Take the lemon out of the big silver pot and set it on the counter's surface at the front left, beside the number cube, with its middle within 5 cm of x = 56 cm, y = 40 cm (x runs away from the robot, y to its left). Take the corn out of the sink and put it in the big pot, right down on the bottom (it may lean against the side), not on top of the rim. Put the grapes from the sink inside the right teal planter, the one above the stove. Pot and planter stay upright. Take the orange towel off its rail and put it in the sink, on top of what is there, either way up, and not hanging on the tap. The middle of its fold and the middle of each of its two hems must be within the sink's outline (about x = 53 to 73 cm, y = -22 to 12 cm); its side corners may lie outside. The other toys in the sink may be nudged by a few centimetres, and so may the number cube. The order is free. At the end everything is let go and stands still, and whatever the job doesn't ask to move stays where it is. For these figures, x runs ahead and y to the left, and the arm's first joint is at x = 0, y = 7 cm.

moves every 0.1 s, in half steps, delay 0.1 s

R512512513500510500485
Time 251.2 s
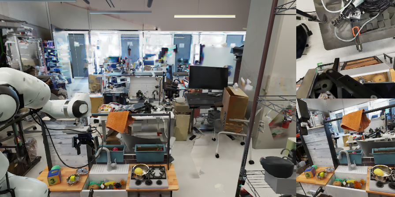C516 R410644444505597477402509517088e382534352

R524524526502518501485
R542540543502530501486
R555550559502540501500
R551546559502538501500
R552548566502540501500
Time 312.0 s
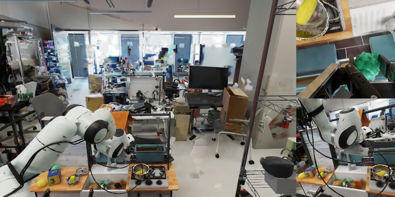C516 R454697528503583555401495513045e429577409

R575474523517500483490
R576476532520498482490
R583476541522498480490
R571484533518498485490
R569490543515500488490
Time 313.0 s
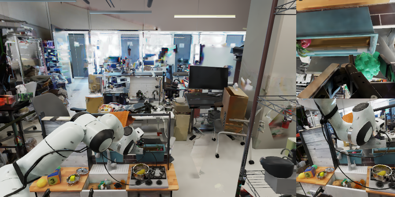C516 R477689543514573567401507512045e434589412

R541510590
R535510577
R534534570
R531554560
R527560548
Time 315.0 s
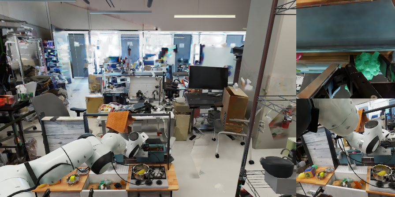C516 R484708560514573567401508512044e429621422

R499500504501498498515
R499500502501498498515
R499502502501498498515
R502502501502500501510
hold
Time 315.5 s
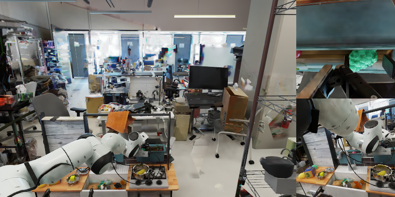C516 R483708561514573567401508512059e429622422

hold
hold
hold
hold
hold
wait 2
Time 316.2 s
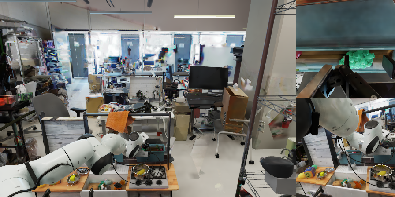C516 R484708561514572568401508512059e429622422

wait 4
R495480490
R494460481
R490428464
R485402448
R479382430496494505529
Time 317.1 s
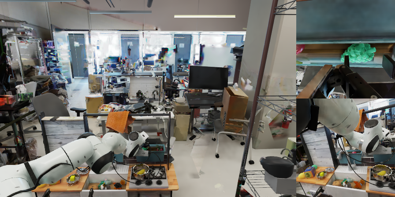C516 R484702560515570570401509512059e432616419

R472374413495490509529
R466372396496478511527
R461378381497468514514
R455384374499460515500
R453386374498456516500
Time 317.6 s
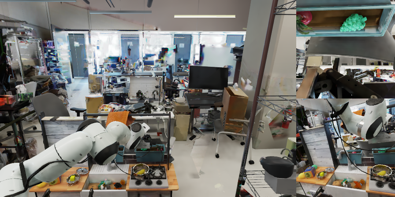C516 R482676550501568573400503499088e443595404

R446390386501454515500
R438394402501452515500
R433410426503452516500
R432426447502454518500
R435438469505454521500
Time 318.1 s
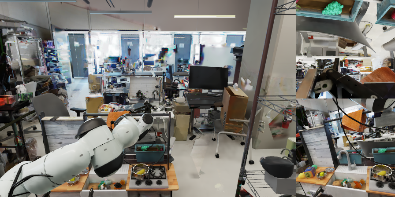C516 R476652533474565571405497469088e453588382

R435444485508454524500
R440444501509454527500
R443442509510454529500
R443440515510454529500
R442438523510454529500
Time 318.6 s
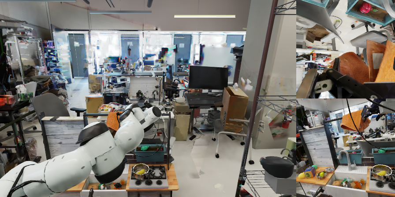C516 R466639529448560561420490441088e454591380

R440436529510454529500
R440434531509454529500
R453456529506468524500
R469476527504482518500
R477492521503494514500
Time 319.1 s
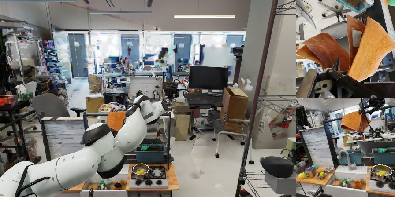C516 R460629532429551548437486423088e452597391

R481498512501496513500
R482498504500496511500
R480498503500496511500
R483500506499498508500
R486502508
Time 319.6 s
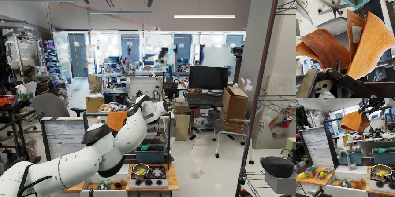C516 R458628532426547548439484422088e451599394

R492504505
R497504503
hold
R503500497
R503500497
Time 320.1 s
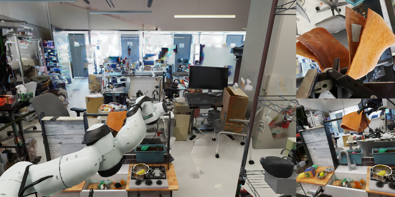C516 R457629533425546548440483422088e451599395

hold
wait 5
R485510505
R470520512
R454532521
R447538527
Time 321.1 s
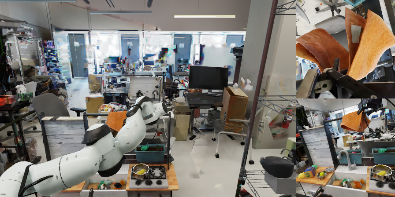C516 R455630534425547547440483422088e450600396

R449538528501504498500
R455532524
R471520515
R476516513
R481512510
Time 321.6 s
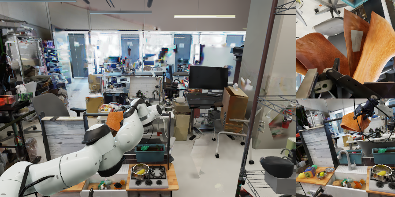C516 R448636538426548547440483422088e450600396

R481512512
R480512514
R480512514
R479512516
R479512516
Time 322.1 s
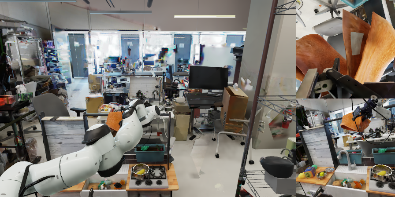C516 R445637539426548547440483422088e450600396

R484510515
R487506512
R492504510
R495504509
R495502509
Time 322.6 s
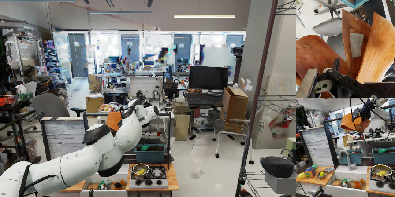C516 R444638540426548547440483422088e450600397

R495502509
R493502506
R495502502
hold
hold
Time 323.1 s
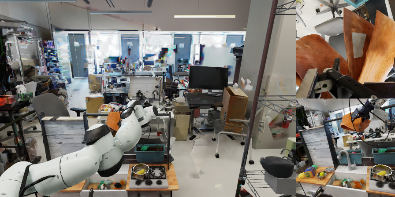C516 R443639541426548548439483423088e450600396

R501498496
R503498497
hold
hold
hold
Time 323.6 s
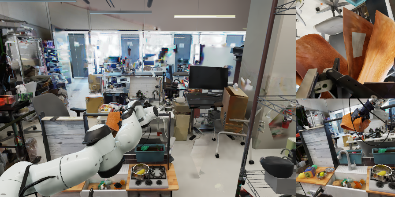C516 R444638541426547549439483423088e451601396

hold
hold
R500502500500500500460
R500500500500500500460
R500500500500500500460
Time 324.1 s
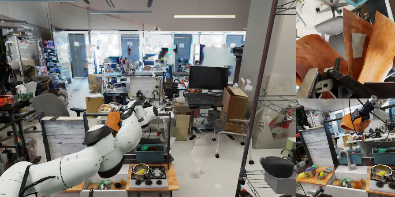C516 R443639541426547548439484423069e451601396

R500500500500500500460
R500500500500500500460
R500504500498500499460
R502504501498500499460
R502504501498500499460
